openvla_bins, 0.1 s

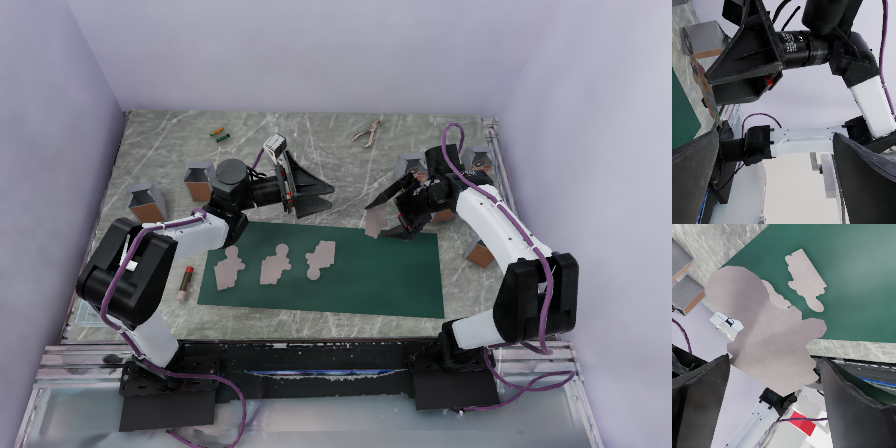R 98 -12 916, -59 17 79, 49 85 18, 68. L -21 -59 837, 96 -22 15, 8 -31 -95, 87. Camera 952, 6 -48 -87

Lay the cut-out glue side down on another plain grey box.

130 119 118 130 108 144 167 138 127 128 124 133 126 254
